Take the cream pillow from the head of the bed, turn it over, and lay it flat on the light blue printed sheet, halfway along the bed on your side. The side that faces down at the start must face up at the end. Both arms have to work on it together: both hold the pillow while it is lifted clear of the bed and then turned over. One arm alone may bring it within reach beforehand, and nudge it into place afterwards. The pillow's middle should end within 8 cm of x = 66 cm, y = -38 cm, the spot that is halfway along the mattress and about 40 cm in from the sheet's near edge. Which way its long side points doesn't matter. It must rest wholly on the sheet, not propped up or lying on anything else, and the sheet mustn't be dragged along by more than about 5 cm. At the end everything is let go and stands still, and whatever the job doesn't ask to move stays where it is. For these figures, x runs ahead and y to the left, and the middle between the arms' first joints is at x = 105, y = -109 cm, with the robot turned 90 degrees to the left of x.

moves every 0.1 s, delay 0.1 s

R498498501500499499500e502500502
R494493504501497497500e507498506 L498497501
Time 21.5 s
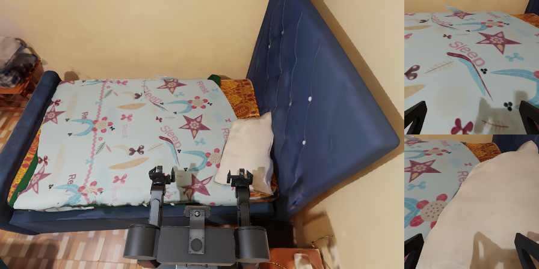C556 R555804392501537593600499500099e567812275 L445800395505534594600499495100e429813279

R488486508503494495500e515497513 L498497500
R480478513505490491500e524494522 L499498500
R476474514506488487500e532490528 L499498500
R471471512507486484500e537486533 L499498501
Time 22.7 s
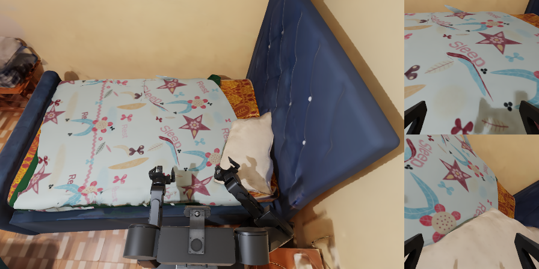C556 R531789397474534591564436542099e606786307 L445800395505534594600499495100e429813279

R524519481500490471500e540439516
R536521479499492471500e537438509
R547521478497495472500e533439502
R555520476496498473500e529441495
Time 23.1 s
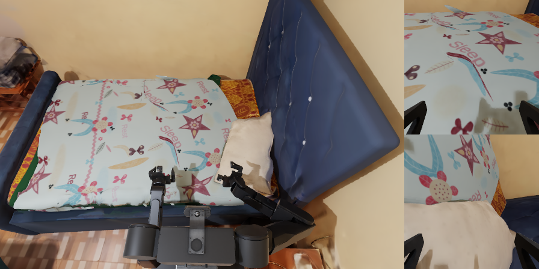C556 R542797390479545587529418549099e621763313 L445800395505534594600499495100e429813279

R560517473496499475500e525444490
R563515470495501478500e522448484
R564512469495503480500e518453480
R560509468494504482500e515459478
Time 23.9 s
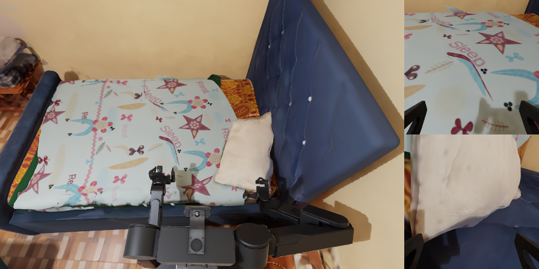C556 R588806368514560579489422561099e635729301 L445800395505534594600499495100e429813279

R521500481497503496500e503486486
R513499487499502497500e502491491
R504498494e501496495
R499499496
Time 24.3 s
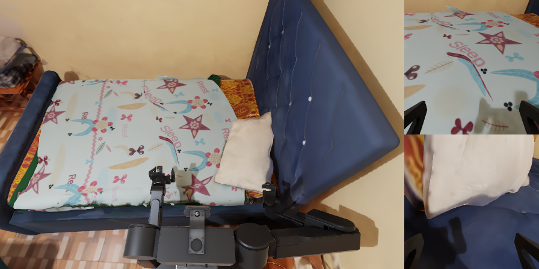C556 R596806362521561576487424564099e636724296 L445800395505534594600499495100e429813279

R499499497
R500499497
R500499497
R500499498
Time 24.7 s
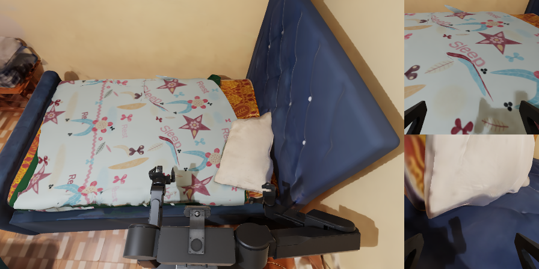C556 R596807362521561576487425564099e636724296 L445800395505534594600499495100e429813279

R500499499
hold
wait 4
R500501500 L510499492504496494500
R500503499501500500500 L519499485508491489500
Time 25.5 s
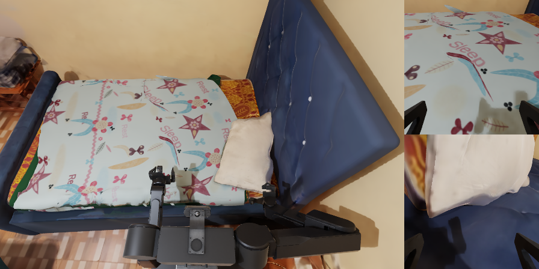C556 R596807361521561576487425564099e636724296 L445799395504532595600498496100e431813278

R500504499502500500500 L530505478507490485500
R500507498501500499500 L533504477507492485500e538500472
R500509499501500499500 L529499480509492486500e525497476
R500509499501500499500 L530498480510494487500
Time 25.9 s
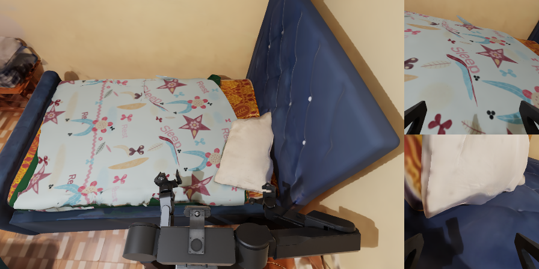C556 R596806361521558579487422561099e636725296 L453799388494520598597479510100e446814269

R500510499e499506506 L522502487505497490500e511498487
R499511498500499500500 L523504487504497489500e508498489
R499509499e499506505 L512501493504498496500e493500496
R500512497 L520506489504498492500
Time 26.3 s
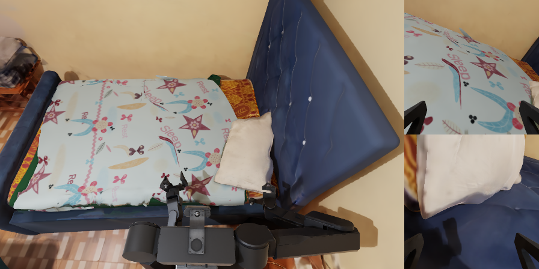C556 R596806362521555581486420558099e636726296 L461798383488510599592465514100e450813264

R499509499e498506506 L514504492504499493500e499499495
R499508499e499505506 L510510494498500497500e490500500
R498509500501500499500 L517506493503499495500
R498507502e498507506 L513504494504499495500e494500499
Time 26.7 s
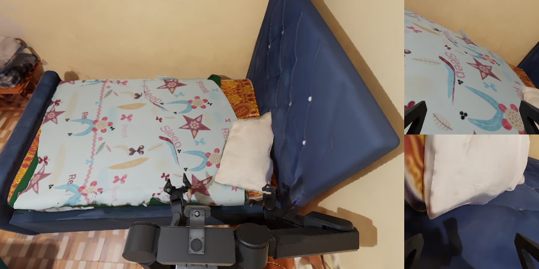C556 R596808361521556580486420559099e636726297 L464797380485505599589456515100e450813263

R498510501 L523511489503499490500e503499495
R500508499e499505504 L517507492503500494500e495500499
R500506502502500499500 L521511489503499493500
R499505503e498506506 L514507493504500495500e496500500
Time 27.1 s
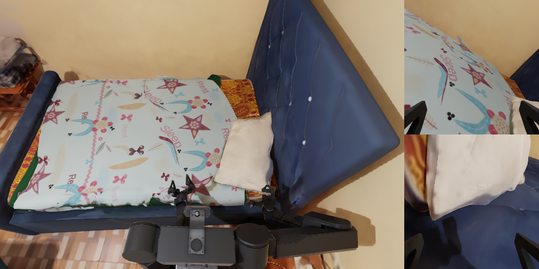C556 R596809360522554581486420558099e635728298 L470797378482498598583446514100e450813262

R498510500500499499500 L522513490503500491500e500500498
R499509499e498506505 L517507494503500494500e495501503
R499511498500500499500 L522510492504500493500
R499510498e498507506 L515507494504500495500e495501503
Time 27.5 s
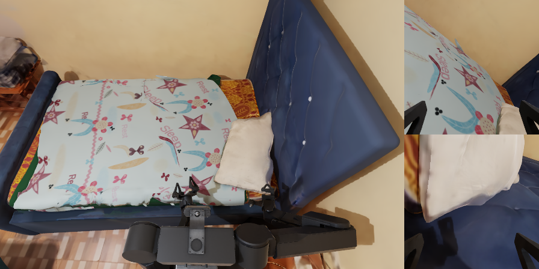C556 R596810361522551583485418555099e635729299 L475798375479492597576436511100e450813262

R498512498500499500500 L522513491503501492500e499500502
R499510499e498507505 L518506494504502494500e495501505
R500512498500500499500 L521510493504501493500
R500510499e498508506 L514507496503501495500e495502507
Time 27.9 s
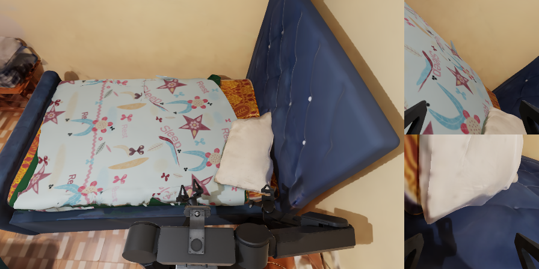C556 R596811361522549584485417553099e635731300 L482799372477487596568427506100e450813263

R498512498501499499500 L523512494503502493500e498502508
R499513498502500499500 L530507493509503488500
R499517496501500498500 L535511494509504486500
R498517497502499498500 L537515496507505485500e505503518
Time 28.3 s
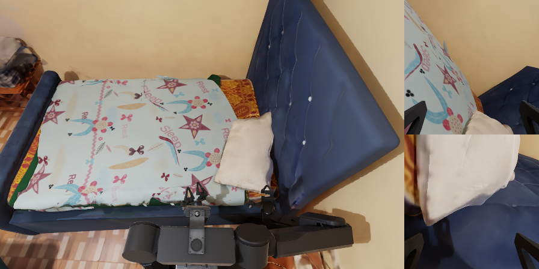C556 R596813361523545586484414549099e634734302 L489801368475480595556417497100e450813265

R499517497503499499500 L541514498507506485500e503504526
R500519497503500498500 L541511502508509487500
R500520497503500498500 L537516502504510487500
R498520497503499498500 L537518504500512488500
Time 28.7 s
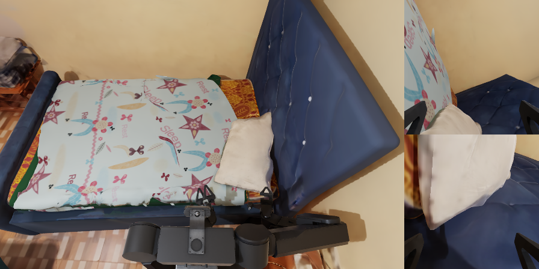C556 R596816361524539589483411543099e633739304 L503804366478475594534407483100e452814272

R499521497504500497500 L540515507499513487500e503501531
R500522496504500497500 L536511512496514490500e498501534
R499522497504499498500 L534508514496517495500
R500516497 L515508507496510497500
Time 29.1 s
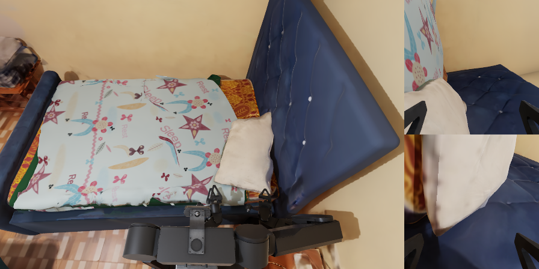C556 R596821360524531592481409536099e630746307 L518808369492482598512402483100e454814281

R501516498501500498500 L510510507494509501500
R499513498503500498500 L512508509492511502500e487500519
R497515498 L508501510495509502500e485500523
R498513499501499499500 L507491511498510503500
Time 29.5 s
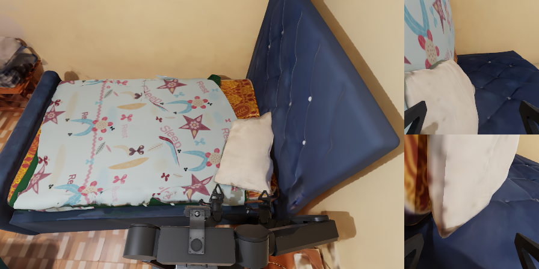C556 R596825360525526593479408532099e629750308 L523814372505494600511401493100e453814285

R500510500502500499500 L506493509495508502500
R499511499502500499500 L504493506496507502500
R497510499 L502493506498506502500e487498518
R497509500501499499500 L501493507498507503500e484497522
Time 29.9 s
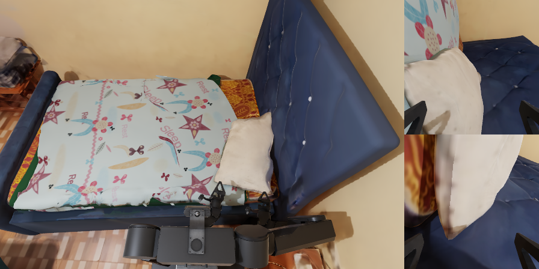C556 R596827359525523594478407529099e627754308 L526815374517502599515401500100e449814290

R499508500502499499500 L503493508497509506500
R498510500502500499500e497512495 L502493508496508506500
R498509500e498510494 L502491505498506502500
R498506501 L500491504
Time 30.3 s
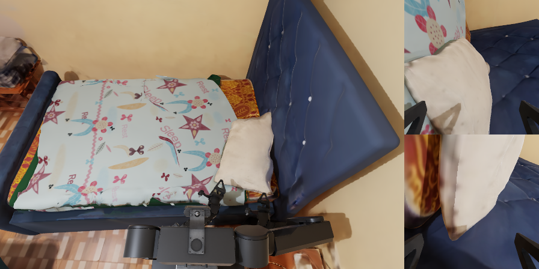C556 R596829358525521594477406527099e627756308 L527815377526511596523403504100e446814296

R498503503 L499495501
R497501504 L499497501
R497502504 L499497501
R497502504 L499497501
R498501502 L499498501
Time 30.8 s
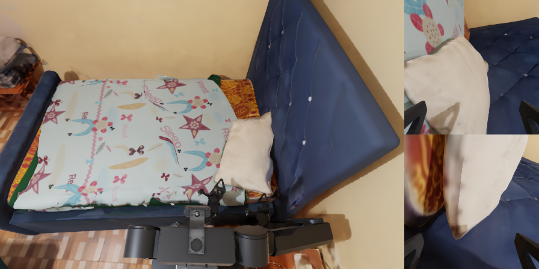C556 R596830358526521594477407527099e626757307 L527813377527510596523403504100e445813297

hold
hold
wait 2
R502502512497500500500
R505504523495500501500
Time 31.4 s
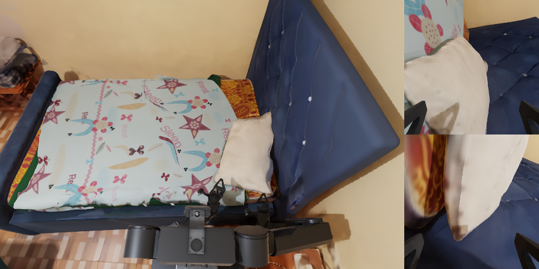C556 R595831359525522594477407528099e626757307 L527813377528510596523403504100e444813297

R508499530
R508499529
R505501517
R504502516
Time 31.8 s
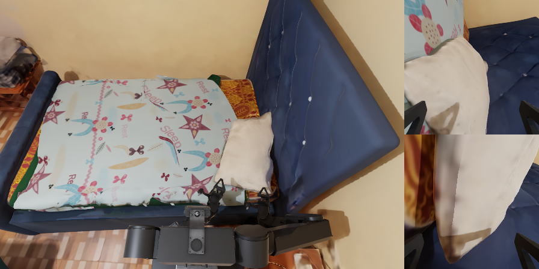C556 R598831368525525594477408531099e626756310 L527813377528510596523403504100e444813297

R504503517
R505502520502501500500
R503499513
R504502509
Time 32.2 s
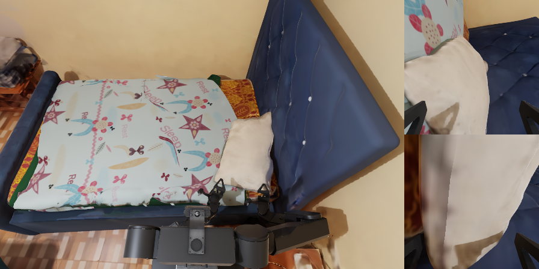C556 R599832374524524594477407530100e625757312 L527813377528510596523403504100e444813297

R503501509
R504500511501501500500
R502500510
R502501510502501500500
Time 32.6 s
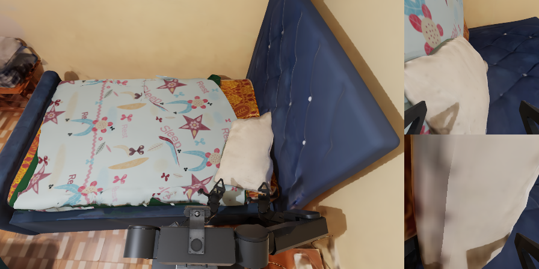C556 R600833377524524594476407529100e624757313 L527813377528510596523403504100e444813297

R502501510
R502501510
R502499506
R502498504
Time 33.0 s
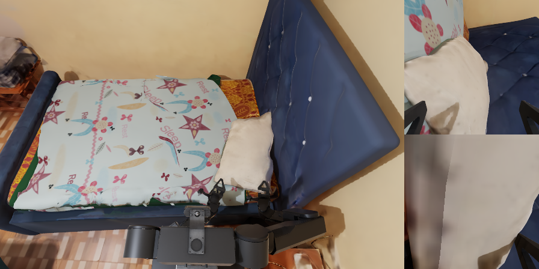C556 R601834379524522594476407528100e623758314 L527813377528510596523403504100e444813297

R501498503
R501498503
R501498503
R500499503
R500499502
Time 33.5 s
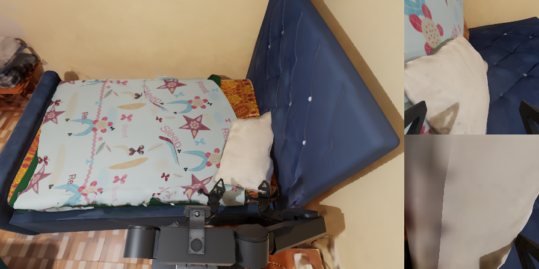C556 R601834380525522594476407528100e623758314 L527813377528510596523403504100e444813297

R500499502
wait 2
R500499501501500500460
R500500500501500500460
R499501499499500500460
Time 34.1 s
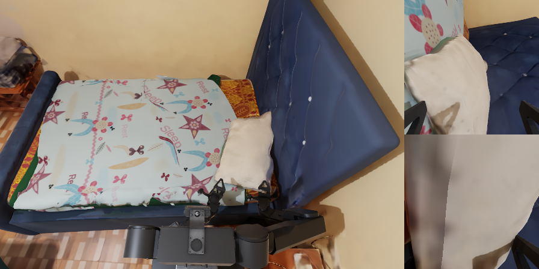C556 R601832381525521594478406527083e623758315 L527813377528510596523403504100e444813297

R499505495498500499460
R499505495498500499460
R499504496499499500460
R499503496499499500460
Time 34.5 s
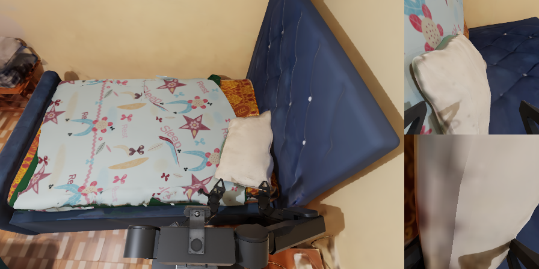C556 R601831382526520595477406526074e623758315 L527813377528510596523403504100e444813297

R499503496
R500503496
R501503496
R500503496
R500503496
R501503497
R501503497
R501503497
R500503497
R500502498
R500502498
R500502498
R500502498
R500502499
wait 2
R497492499501501501490
R494483499503503502490
R489483501503503502490
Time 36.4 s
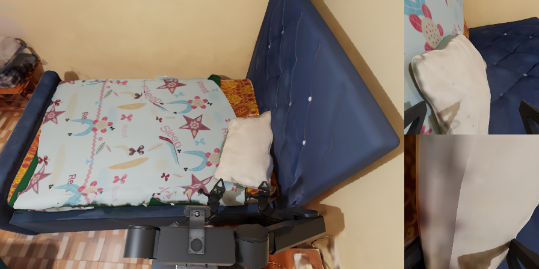C556 R600832381526520594478406526074e623758315 L527813377528510596523403504100e444813297

R492485504503502502490
R494486507503502502490
R494486508504502501490
R492485509504502502490
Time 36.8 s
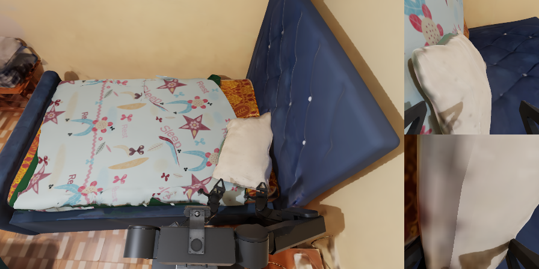C556 R597830379528521594479406527072e623758315 L527813377528510596523403504100e444813297

R491486510504503502490
R493486511504502502490
R494487512504501502490
R496487512504501502490
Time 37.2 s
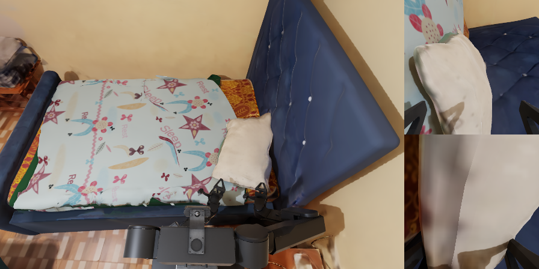C556 R597829379531520593478406527070e623758315 L527813377528510596523403504100e444813297

R496487512504501503490
R497487512505501503490
R497487512505501502490
R497489511504500502490
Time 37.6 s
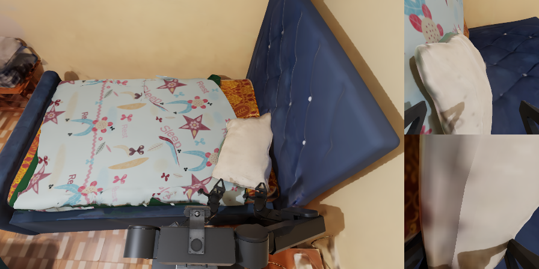C556 R596829379531520593479406527070e623758315 L527813377528510596523403504100e444813297

R497492508503500502490
R499493507
R499495505502500501460
R499498503501500500460
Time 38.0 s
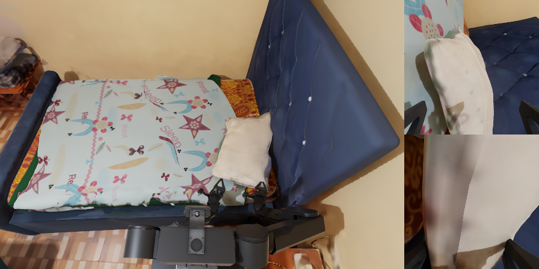C556 R596827380531518593480405525065e623758315 L527813377528510596523403504100e444813297

R500499501500500500460
R501499501500500500460
R500499500500500500460
hold
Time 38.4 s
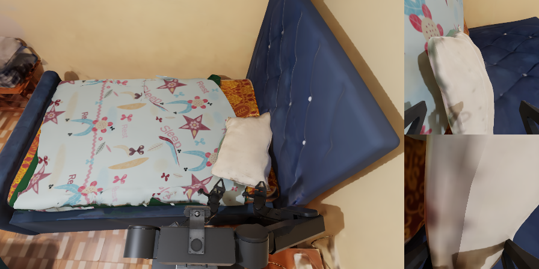C556 R596827381531518593481405525063e623758315 L527813377528510596523403504100e445813298

hold
L504509511501498495500
L508518522501497489500
L509532528499497491500
L509532531498497493500
L511528533498497495500
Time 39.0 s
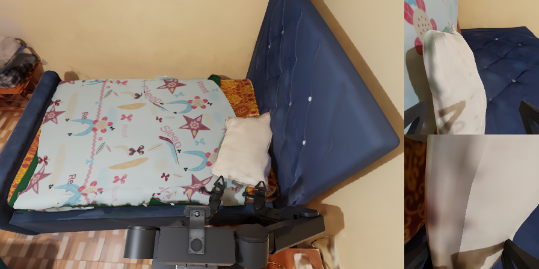C556 R595827381531518593481405525063e623758316 L530816384527502596507400500100e448812301

L509521528498497497500e517492526
L509515525497499499500e513491528
L508510523
L508509521
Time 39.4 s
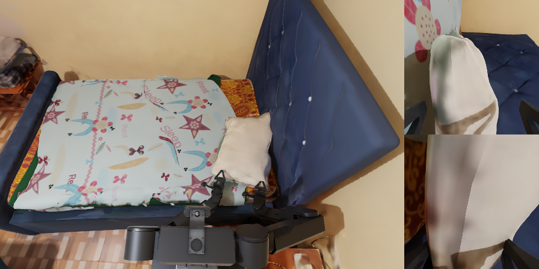C556 R595827381531518593481405525063e623758316 L532821396525501597502400501100e453810310

L508506512
L507505509
L505505510e505492516
L505505512e505491520
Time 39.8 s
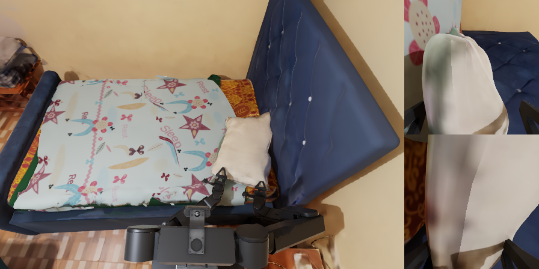C556 R595827381531518593481405525063e623758316 L534823401525502597501400502100e456807316

L507500510
L504506506
L503509505
L505506506
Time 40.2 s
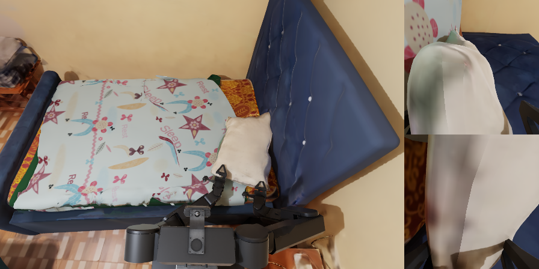C556 R595827381531518593481405525062e623758316 L534823405525502597502400501100e456805321

L507501507e506492514
L507501504e505493512
L506500501
L502505499
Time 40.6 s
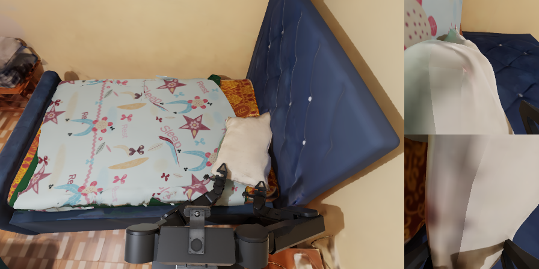C556 R595827381531518593481405525062e623758316 L536822407525502597501400502100e457803325

L502507498
L502506498
L502505498
L502504498
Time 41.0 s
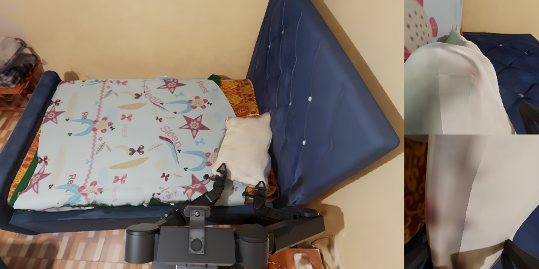C556 R595827381531518593481405525062e623758316 L536823408525502597502400502100e457803325

L502502498
L502501498
L503499499
L502499499
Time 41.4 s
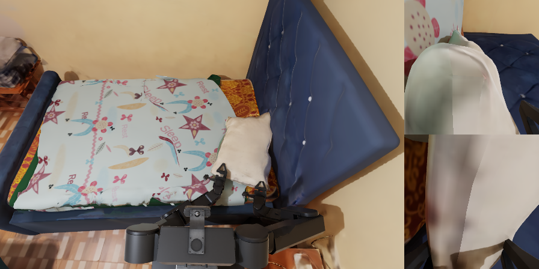C556 R595827381531518593481405525062e623758316 L536824408525503597502400502100e458803325

hold
hold
hold
L499500500500499500460
